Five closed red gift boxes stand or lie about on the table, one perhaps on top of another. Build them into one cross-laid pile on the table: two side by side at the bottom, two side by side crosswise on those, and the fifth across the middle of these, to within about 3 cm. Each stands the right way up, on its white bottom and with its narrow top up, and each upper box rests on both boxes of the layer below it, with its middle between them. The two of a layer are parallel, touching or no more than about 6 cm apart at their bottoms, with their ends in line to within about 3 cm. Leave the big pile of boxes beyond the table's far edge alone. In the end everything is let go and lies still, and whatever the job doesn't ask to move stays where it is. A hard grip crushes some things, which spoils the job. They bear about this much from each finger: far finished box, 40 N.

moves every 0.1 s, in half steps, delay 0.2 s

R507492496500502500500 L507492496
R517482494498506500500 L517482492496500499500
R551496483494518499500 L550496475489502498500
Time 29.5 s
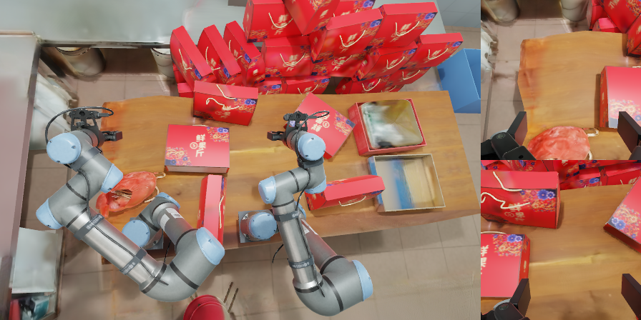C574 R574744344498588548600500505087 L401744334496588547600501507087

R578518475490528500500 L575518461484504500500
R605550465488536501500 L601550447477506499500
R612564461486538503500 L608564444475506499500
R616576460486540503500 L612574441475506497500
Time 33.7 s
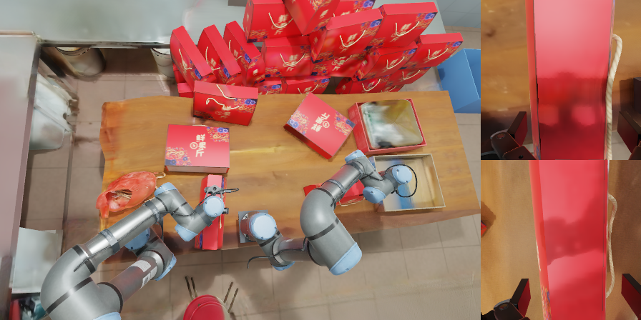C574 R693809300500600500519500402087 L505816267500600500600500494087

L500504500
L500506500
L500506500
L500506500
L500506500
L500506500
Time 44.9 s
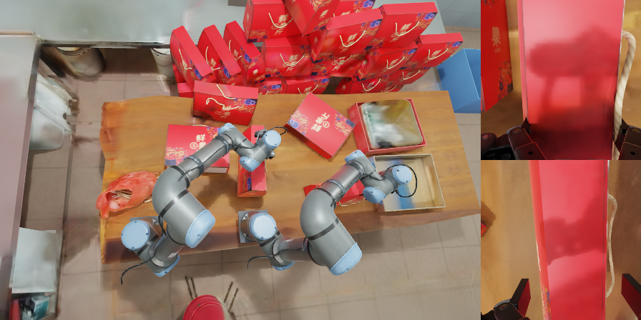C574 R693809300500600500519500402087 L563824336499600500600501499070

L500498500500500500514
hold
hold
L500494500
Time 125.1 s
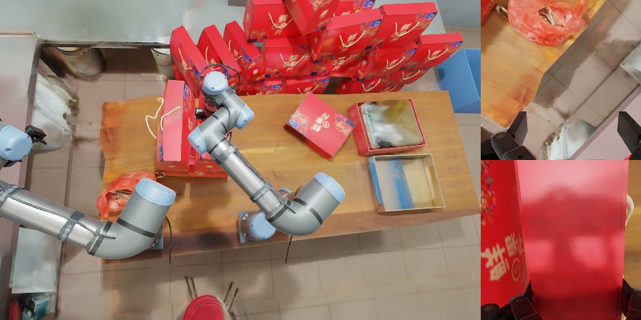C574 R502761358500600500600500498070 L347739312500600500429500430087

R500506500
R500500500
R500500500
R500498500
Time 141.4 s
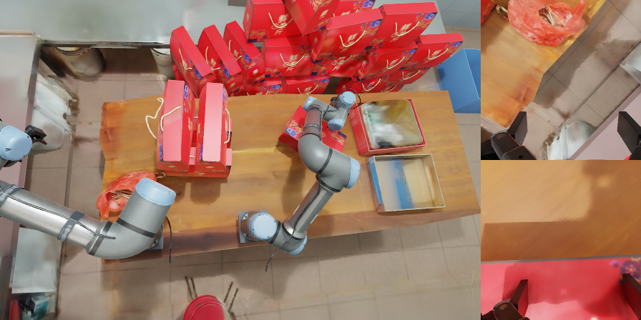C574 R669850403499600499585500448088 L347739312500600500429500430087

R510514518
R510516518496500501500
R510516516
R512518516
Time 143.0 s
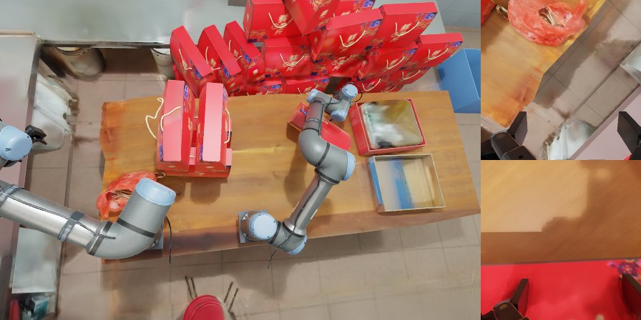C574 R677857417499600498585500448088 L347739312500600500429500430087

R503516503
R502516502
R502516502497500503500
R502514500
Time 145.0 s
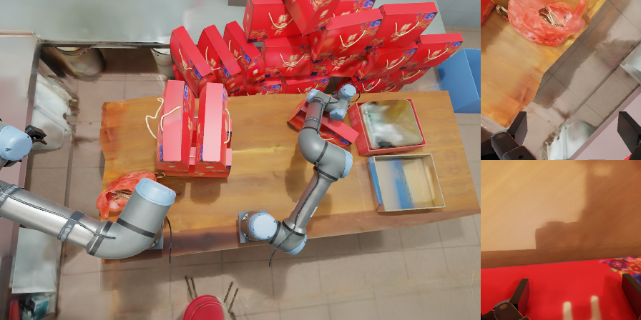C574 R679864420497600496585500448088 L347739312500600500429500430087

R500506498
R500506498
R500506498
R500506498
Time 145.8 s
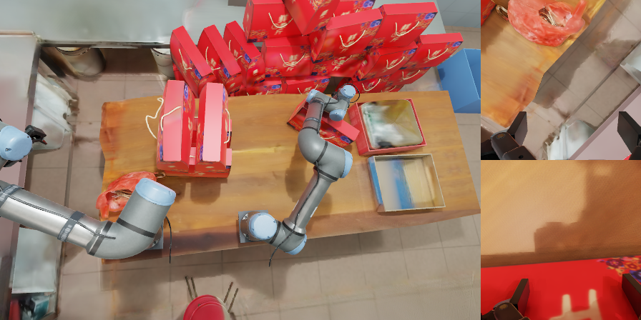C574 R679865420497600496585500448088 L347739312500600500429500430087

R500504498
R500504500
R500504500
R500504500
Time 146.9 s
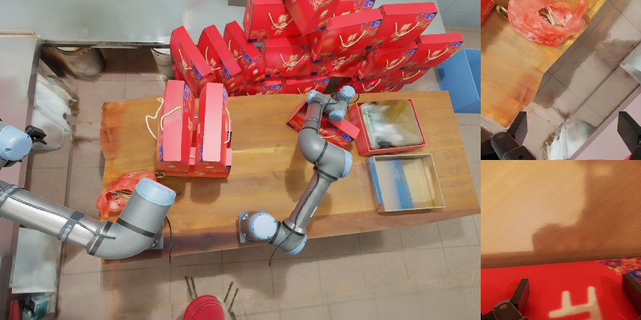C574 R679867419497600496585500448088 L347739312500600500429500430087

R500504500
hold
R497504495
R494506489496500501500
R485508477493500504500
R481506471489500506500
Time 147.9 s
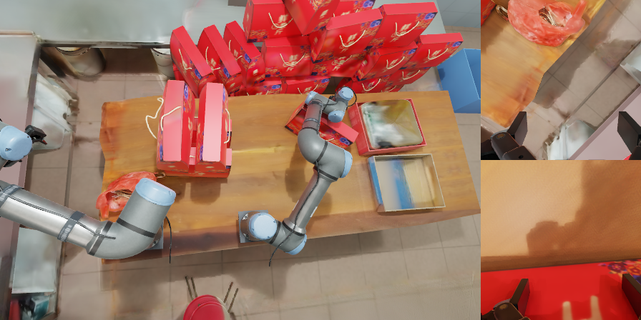C574 R675870413493599487585500448088 L347739312500600500429500430087

R482520475473500518500
R488518482475500516500
R494514489482500510500
R497510495487500507500
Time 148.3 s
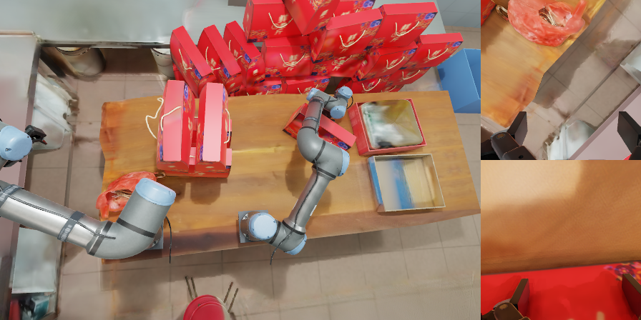C574 R671874407482594471585500448088 L347739312500600500429500430087

R500504498495500503500
hold
hold
hold
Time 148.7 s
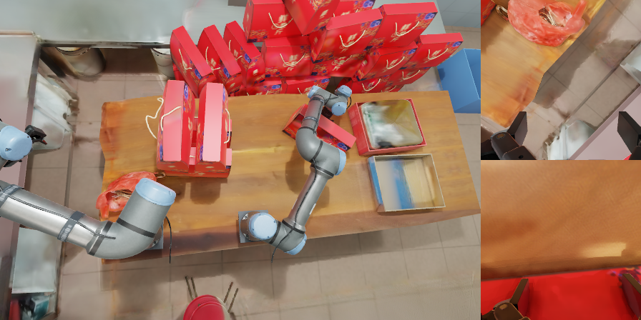C574 R671875406478591464585500448088 L347739312500600500429500430087

R504488507
R510478516502496500500
R519444529507484496500
R524422534513472493500
R522390536518460490500
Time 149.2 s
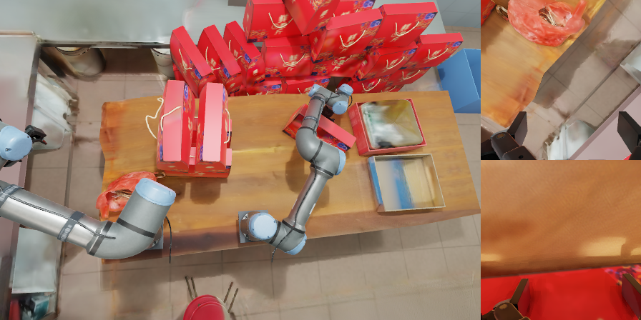C574 R672873408479591465586500449088 L347739312500600500429500430087

R522374536525452491500
R516368527527446492500
R515370521529444494500
R510372516530444496500
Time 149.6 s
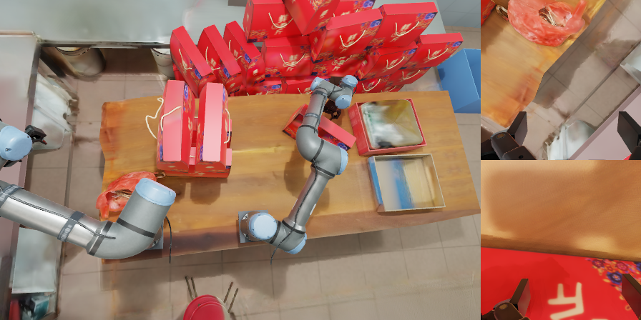C574 R676855414492596472596500472088 L347739312500600500429500430087

R507374513530444498500
R503376505531444501500
R502378500532444505500
R493384485530442508500
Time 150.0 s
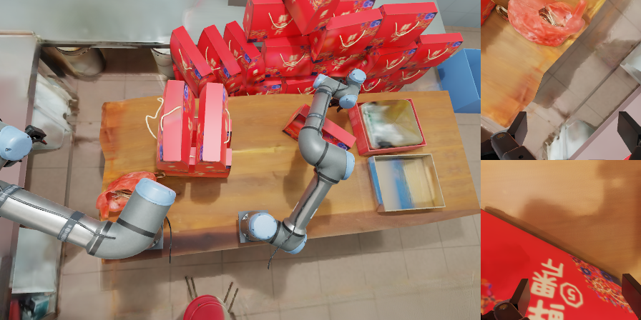C574 R678832416501599489600500508088 L347739312500600500429500430087

R484392475531440510500
R464416440527442512500
R451434418528444514500
R442450402524446515500
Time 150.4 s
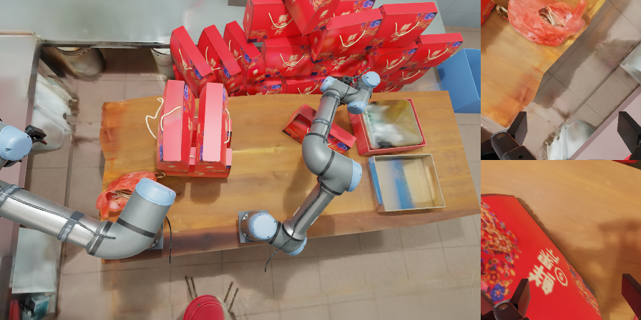C574 R676813413496600508590501544088 L347739312500600500429500430087

R445452406524446517500
R454468420518450519500
R461482433516454519500
R474514457511468512500
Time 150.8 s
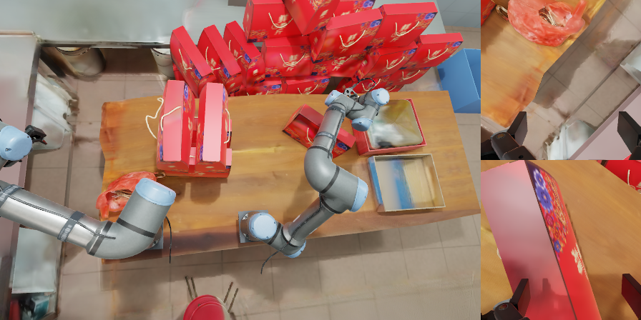C574 R665803395478596520567500575088 L347739312500600500429500430087

R481536469508478508500
R494538489503492503500
R497528495
R500512500
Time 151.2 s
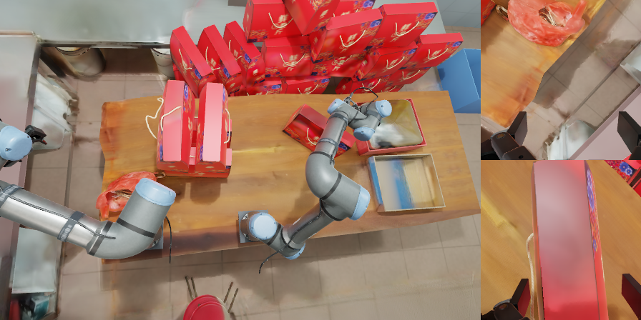C574 R661807389469593520554500584088 L347739312500600500429500430087

R500506500
hold
hold
hold
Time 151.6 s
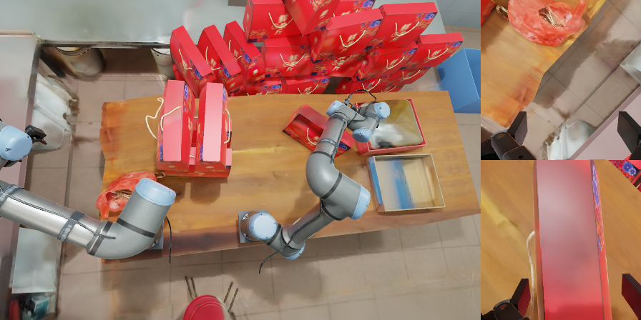C574 R661809388468593520554500584088 L347739312500600500429500430087

hold
R503504497
R507508494
R514518489
R516526488
R514532489
R510532492
R503530497
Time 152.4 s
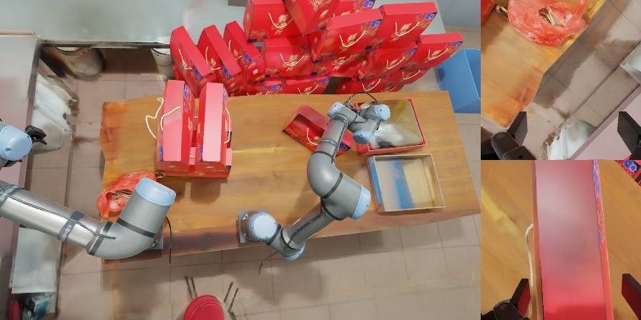C574 R664812387468593520554500584088 L347739312500600500429500430087

R498528500
R493528504
R489528505
R489528506
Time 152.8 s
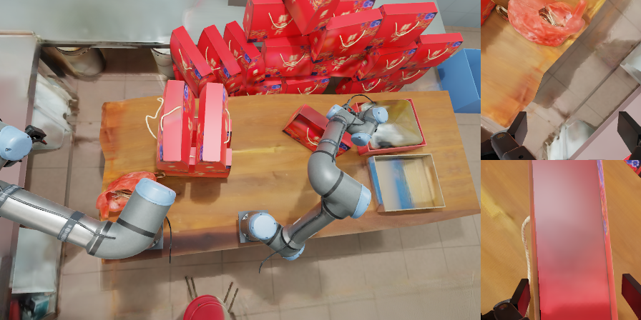C574 R664817386468593520554500584088 L347739312500600500429500430087

R489528506
R491524506
R493522504
R495516503
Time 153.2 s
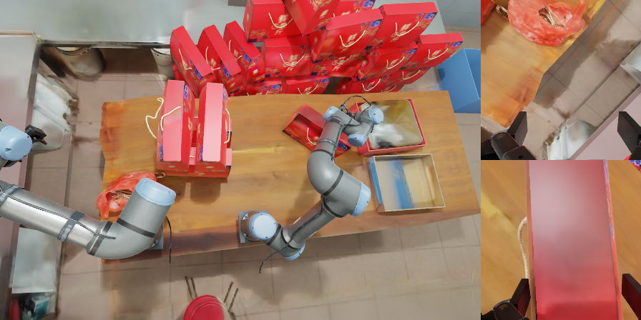C574 R662823387468593520554500584088 L347739312500600500429500430087

R497512503
R496504501
hold
R498500500500498500460
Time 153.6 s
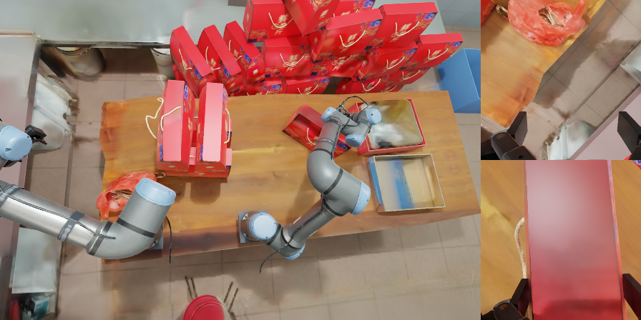C574 R662825388468593520554500584088 L347739312500600500429500430087

R500496502502498500460
R500496500502498500460
R500498498500500500460
R500498498500500500460
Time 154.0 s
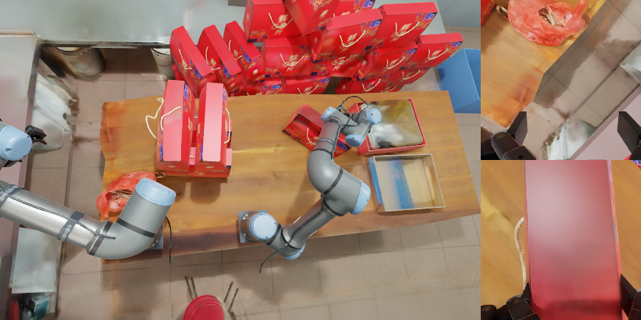C574 R662825388468593520553500585073 L347739312500600500429500430087

R500498498500500500460
hold
hold
hold
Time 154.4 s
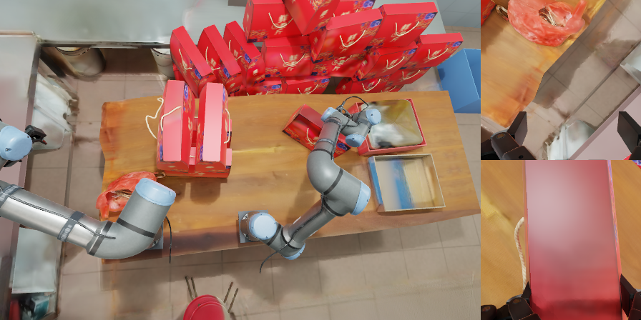C574 R662825388468593520553500585073 L347739312500600500429500430087

hold
R498486500
R497472503
R485438497
R474412495500498500490
R457386489
R446376487500496500490
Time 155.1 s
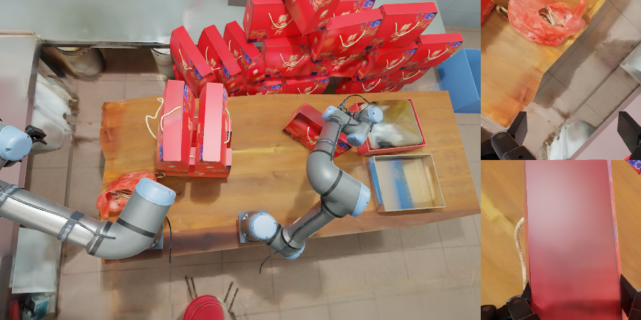C574 R660818387468593520553500585073 L347739312500600500429500430087

R435372484500496500490
R431374484500494500490
R427378483
R427378483500494500490
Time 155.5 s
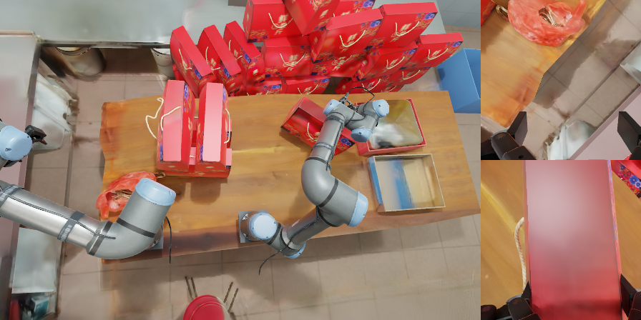C574 R650796384468593519551500586073 L347739312500600500429500430087

R424380480
R422380480500494500490
R420382479500494500490
R420382481500494500490
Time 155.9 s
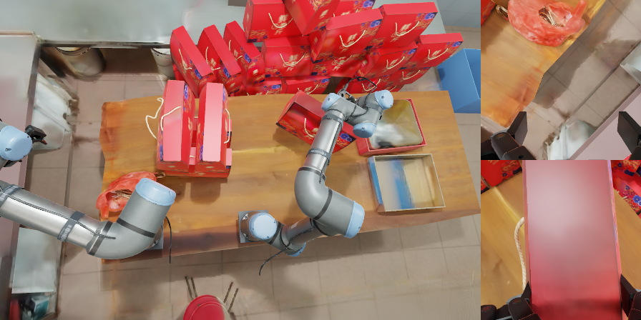C574 R637774381467593518548500588073 L347739312500600500429500430087

R418386481500494500490
R416386480500494500490
R416388480500494500490
R415386478500494500490
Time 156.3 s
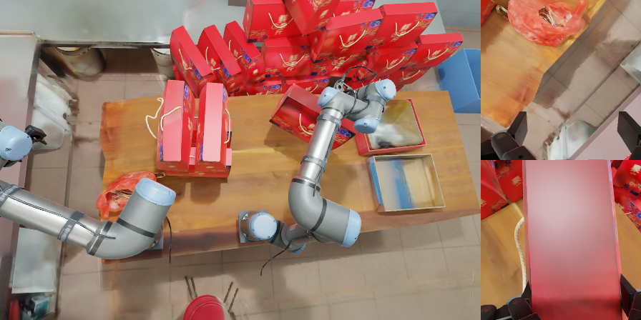C574 R620751377466593517544500590073 L347739312500600500429500430087

R413390478500494500490
R411390478500494498490
R409392479500494498490
R407392479500494500490
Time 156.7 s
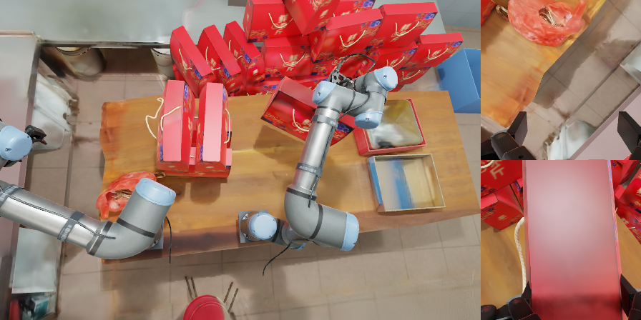C574 R606733373465593515541500591073 L347739312500600500429500430087

R405396478500492500490
R403400478500492500490
R399404477500492500490
R397406478500492500490
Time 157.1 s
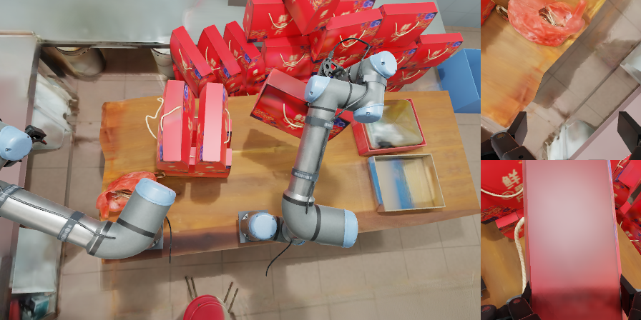C574 R589714370465593514537500593073 L347739312500600500429500430087

R391412479500492500490
R389416479500490500490
R383428481500490500490
R379434481500488500490
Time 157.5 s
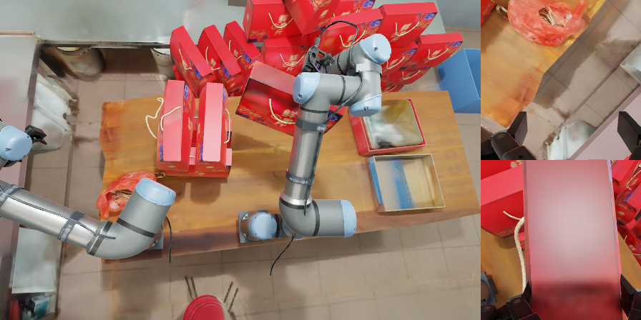C574 R570696365464593512532500595073 L347739312500600500429500430087

R373448483500488498490
R371456481500488500490
R367470482500488500490
R365476482500488500490
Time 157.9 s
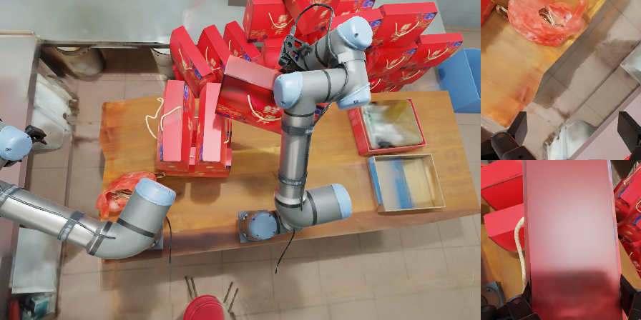C574 R544684361464593509524500597073 L347739312500600500429500430087

R362484485500486498490
R362488485500486498490
R360498488498486500490
R360502488498486500490
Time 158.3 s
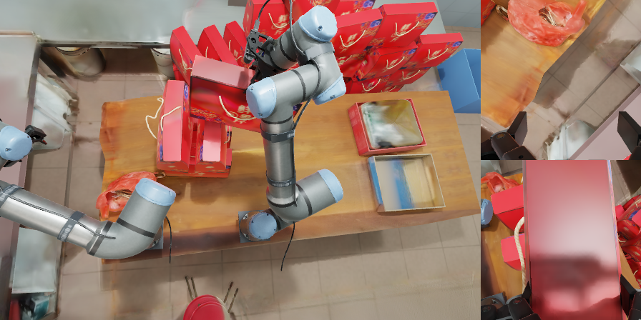C574 R523680358463593507517499599073 L347739312500600500429500430087

R363514489500486500490
R366522488500486500490
R387542490500488500490
R404550490500490500490
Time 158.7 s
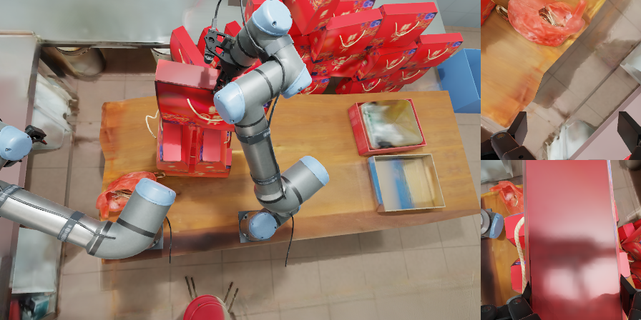C574 R497681356463593503508500600073 L347739312500600500429500430087

R438558495
R460552496
R485540499
R493528497
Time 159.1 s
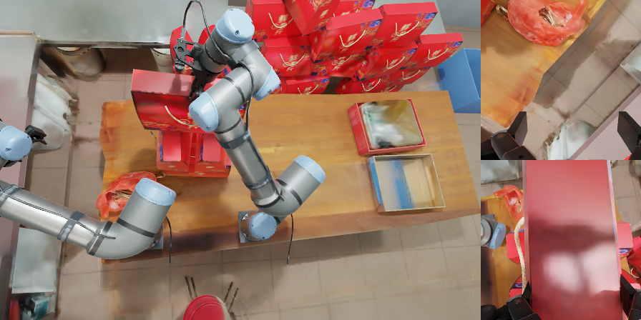C574 R481690355463593501502500600073 L347739312500600500429500430087

R500512500
R500506500
hold
hold
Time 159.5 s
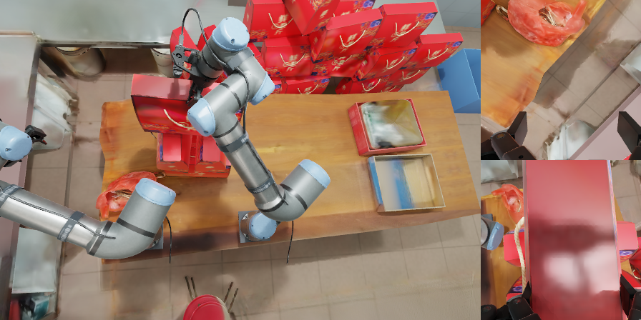C574 R480695354463593501502500600073 L347739312500600500429500430087

hold
R500502500
R500504500
R500506500
R500506500
R500506500
R500508500
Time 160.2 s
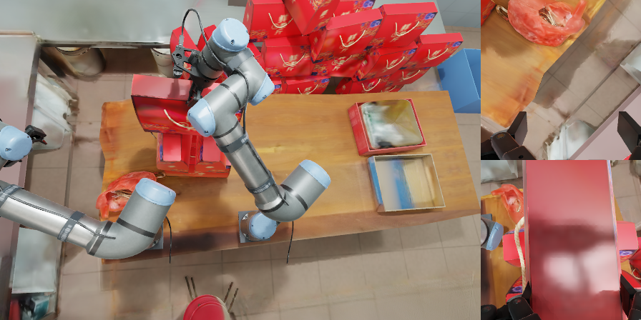C574 R480696354463593501502500600073 L347739312500600500429500430087

R500500500
R500500500
hold
hold
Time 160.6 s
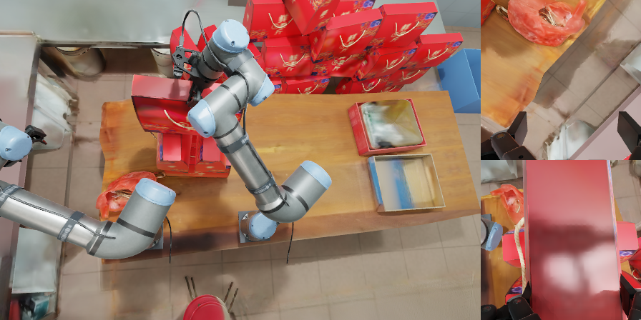C574 R480696354462593501502500600073 L347739312500600500429500430087

hold
hold
R500502500500500500515
R500502500500500500515
R500500500500500500515
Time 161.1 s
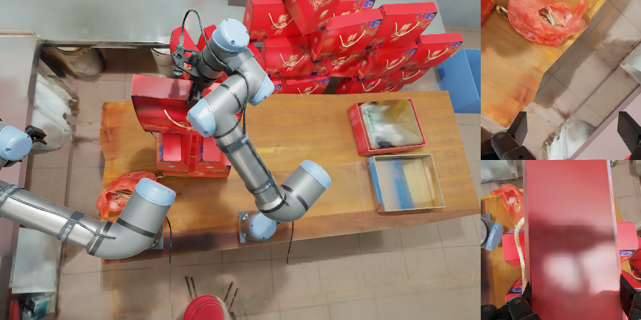C574 R480696354462593501502500600073 L347739312500600500429500430087

R500498500500500500510
hold
hold
R500494500
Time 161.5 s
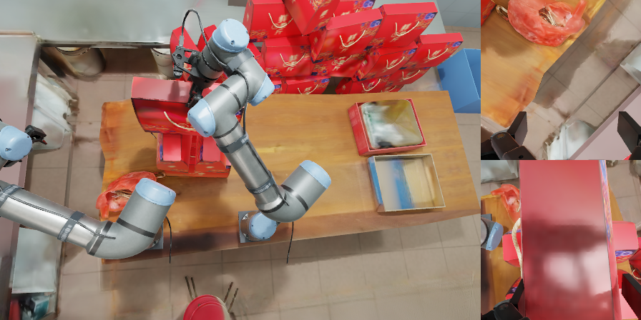C574 R480696354462593501502500600088 L347739312500600500429500430087

R500488500
R500472500
R500460500
R506444499
